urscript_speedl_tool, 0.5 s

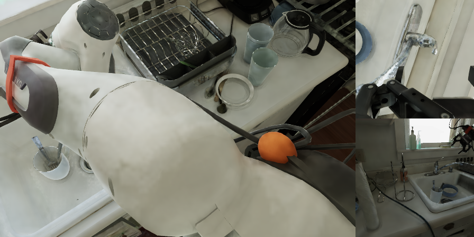R -325 546 437, -59 74 33, -65 -67 36, 84. Camera 816, 0 89 46, 100 0 0

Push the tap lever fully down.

halt
